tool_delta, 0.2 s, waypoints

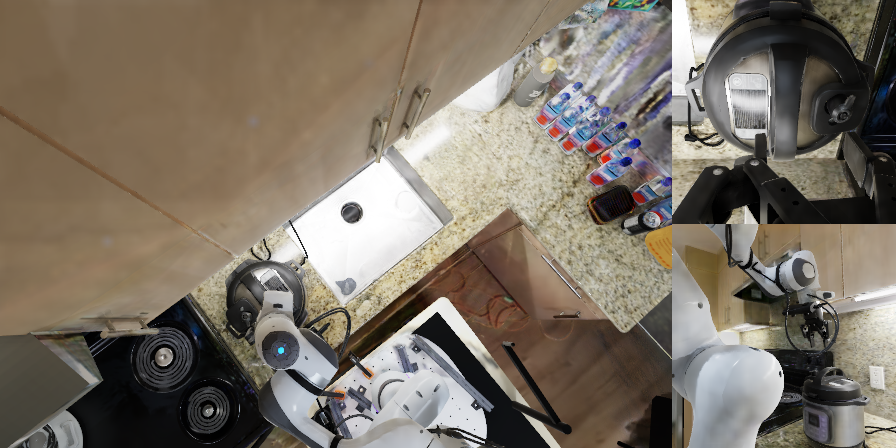R -170 1157 14, -18 96 21, -77 -1 -64, 56. Camera 1690, 0 98 22, 100 0 0

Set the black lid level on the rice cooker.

R499500499500500500501
